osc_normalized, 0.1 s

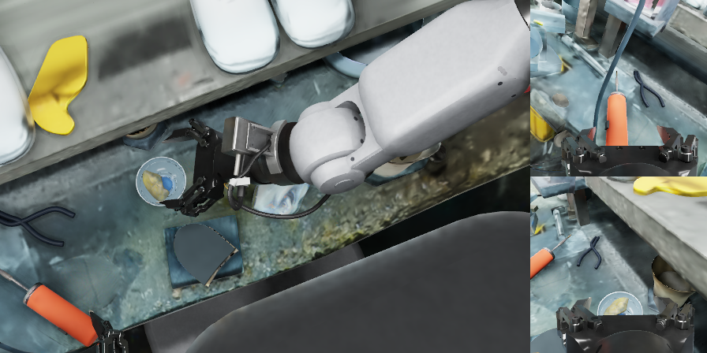R 348 62 101, 30 69 -66, 91 -42 -2, 87. L 172 254 77, 75 26 -61, 55 -76 36, 87. Camera 118 -4 1024, 18 -7 -98, -36 -93 0

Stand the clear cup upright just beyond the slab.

done
